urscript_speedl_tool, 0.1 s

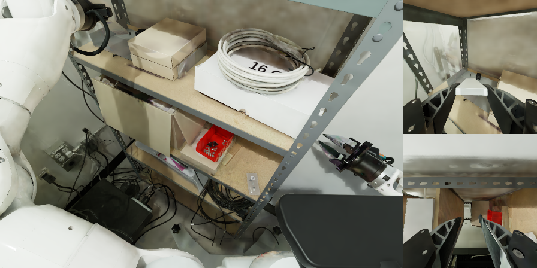R 406 529 377, -66 0 75, 0 100 0, 34. L -305 239 625, -3 35 93, 100 -1 4, 46. Camera 800, 0 79 61, 100 0 0

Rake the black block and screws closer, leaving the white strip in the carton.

speedl(in_tool([0.000, 0.000, 0.000, 0.00, 0.00, 0.00]), a=5) # right
rq_move(140) # right
speedl(in_tool([0.057, 0.085, 0.120, 0.04, 0.11, 0.04]), a=5) # left
rq_move(248) # left
